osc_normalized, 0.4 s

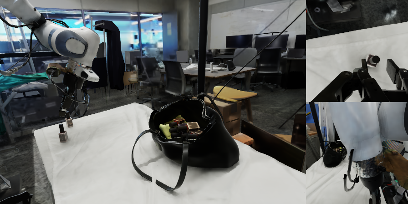R 377 318 139, -46 10 -88, 14 99 4, 37. Camera 317 -473 397, 51 80 -32, 83 -55 -4

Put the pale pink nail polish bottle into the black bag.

[-0.042, 0.050, -0.094, 0.008, 0.031, -0.002, 0.14]
